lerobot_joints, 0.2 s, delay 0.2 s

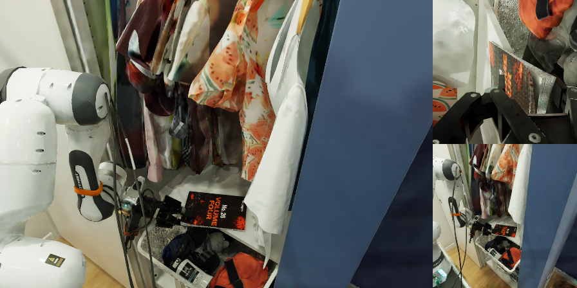R joints 28 37 3 -136 -88 106 83, 454 12 11, 48 -83 -30, -16 26 -95, 52. Camera -31 -479 900, 61 47 -64, 61 -80 0
{"j1.pos": 28.3, "j2.pos": 36.9, "j3.pos": 3.1, "j4.pos": -135.5, "j5.pos": -87.8, "j6.pos": 106.0, "j7.pos": 82.9, "grip.pos": 59}

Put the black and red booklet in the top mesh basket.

{"j1.pos": 27.8, "j2.pos": 37.5, "j3.pos": 2.7, "j4.pos": -134.7, "j5.pos": -88.0, "j6.pos": 106.2, "j7.pos": 82.8, "grip.pos": 59}
